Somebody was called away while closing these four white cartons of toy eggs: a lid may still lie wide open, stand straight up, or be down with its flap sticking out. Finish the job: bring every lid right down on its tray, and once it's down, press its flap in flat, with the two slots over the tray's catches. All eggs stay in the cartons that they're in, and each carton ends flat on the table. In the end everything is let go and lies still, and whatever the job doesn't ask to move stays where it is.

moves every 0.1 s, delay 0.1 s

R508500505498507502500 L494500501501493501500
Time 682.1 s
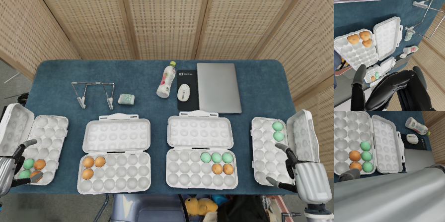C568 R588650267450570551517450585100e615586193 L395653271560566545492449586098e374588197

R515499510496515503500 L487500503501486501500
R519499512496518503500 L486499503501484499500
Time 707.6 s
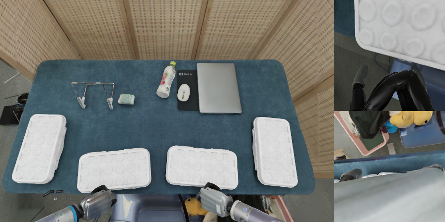C568 R552697241534593511408531523093e612601185 L434697238470595493592531524092e375592190

R526459490 L475458488
R526460491498502501500 L473460491
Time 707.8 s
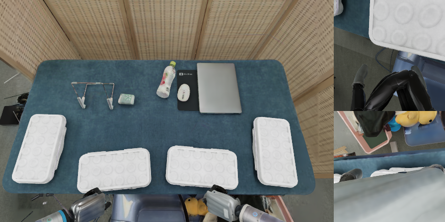C568 R557689240535593512408531523093e613593181 L430689236470595493592530523092e376584185

R522463493498502502500 L476462493
R514469495 L484468495
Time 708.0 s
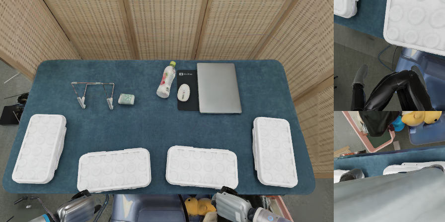C568 R562680239534593512408531523093e612586176 L425680235470595493592530524092e378576180

R507474496e496475494 L491474496e511477487
R502485497e498484499 L498486497e506489492
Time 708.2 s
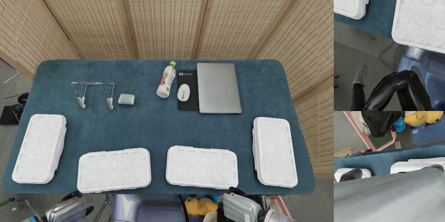C568 R565674238534594511408530524093e611581173 L422674235470595493592531524092e380570177

R500496498 L500496497
R500500498 L501499498
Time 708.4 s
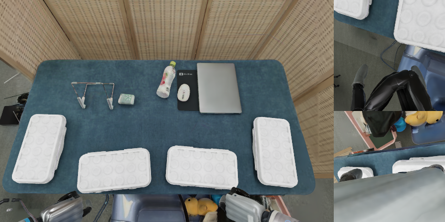C568 R565672238533594510408530524093e610578173 L421672235470595493592531524092e382568175

R500500498 L501500498
L502500498
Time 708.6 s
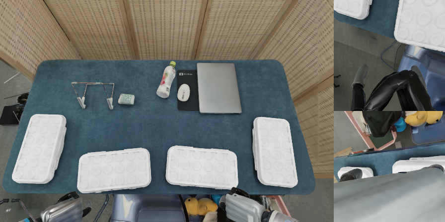C568 R565672238533594510408530524093e610578173 L421672235470595493592531524092e382568175

L502500498
hold
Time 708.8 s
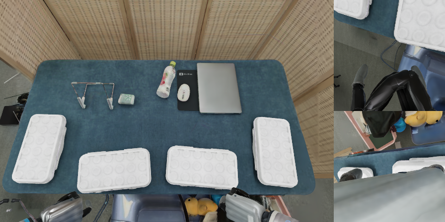C568 R565672238533594510408530524093e610578173 L421672234470595493592531523092e382568175

hold
hold
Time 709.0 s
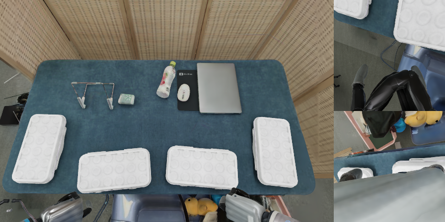C568 R565672238533594510408530524093e610578173 L421672234470595493592531523092e382568175

hold
hold
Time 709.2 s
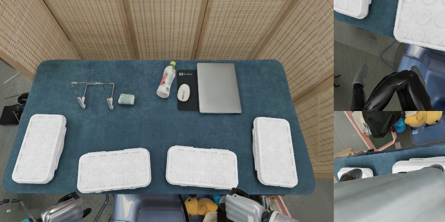C568 R565672238533594510408530524093e610578173 L421672234470595492592531523092e382568175

hold
hold
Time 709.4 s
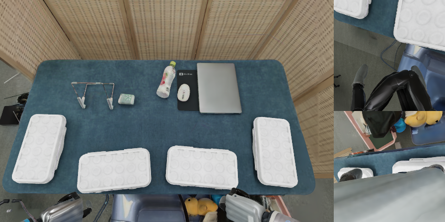C568 R565672238533594510408530524093e610578173 L421672234470595492592531523092e382568175

hold
hold
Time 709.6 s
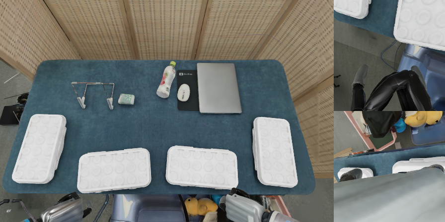C568 R565672238533594510408530524093e610578173 L421672234470595492592531523092e382568175

hold
hold
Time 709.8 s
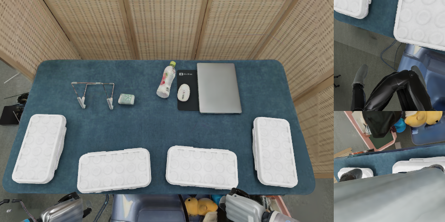C568 R565672238533594510408530524093e610578173 L421672234470595492592531523092e382568175

hold
hold
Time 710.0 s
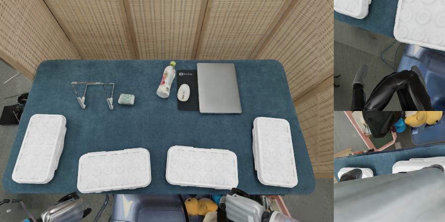C568 R565672238533594510408530524093e610578173 L421672234470595492592531523092e382568175

done
